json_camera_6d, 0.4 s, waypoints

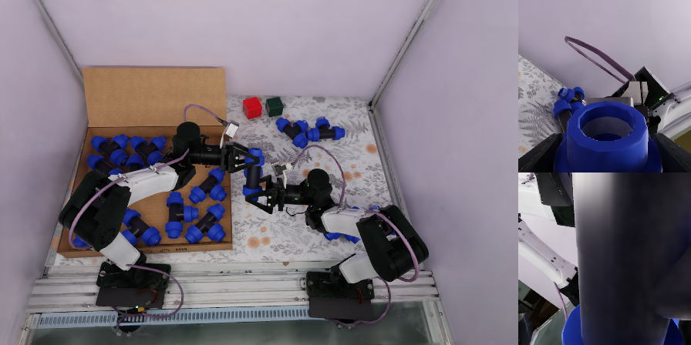R -23 54 870, -100 -6 -3, -2 -29 96, 92. L -12 -40 853, 100 7 6, 4 26 -97, 55. Camera 989, 7 -49 -87
{"right": {"position": [-0.023, 0.054, 0.870], "rotation": [0.066, -0.954, -0.292, -0.015, -0.293, 0.956], "gripper": 0.092}, "left": {"position": [-0.012, -0.040, 0.853], "rotation": [0.081, -0.964, -0.253, 0.038, 0.257, -0.966], "gripper": 0.055}}

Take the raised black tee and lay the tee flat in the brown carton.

{"right": {"position": [0.016, 0.032, 0.883], "rotation": [0.095, -0.949, -0.302, 0.044, -0.299, 0.953], "gripper": 0.093}, "left": {"position": [-0.054, -0.060, 0.854], "rotation": [0.055, -0.972, -0.227, 0.103, 0.231, -0.967], "gripper": 0.040}}
